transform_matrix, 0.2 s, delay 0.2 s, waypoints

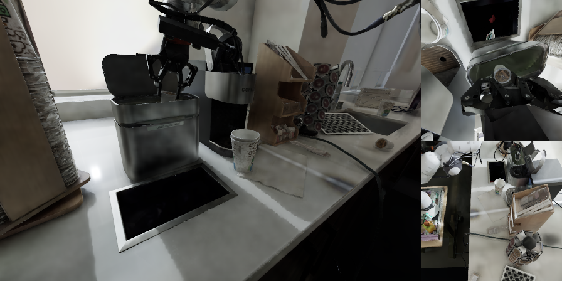R 766 289 230, 17 14 -98, 22 96 18, 50. Camera 277 484 320, 73 -54 -42, -57 -82 5
matrix: -0.962 0.218 0.167 0.766 0.242 0.960 0.142 0.289 -0.129 0.177 -0.976 0.230; gripper: 0.050

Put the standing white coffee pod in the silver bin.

matrix: -0.955 0.210 0.211 0.781 0.246 0.956 0.162 0.302 -0.167 0.207 -0.964 0.118; gripper: 0.009
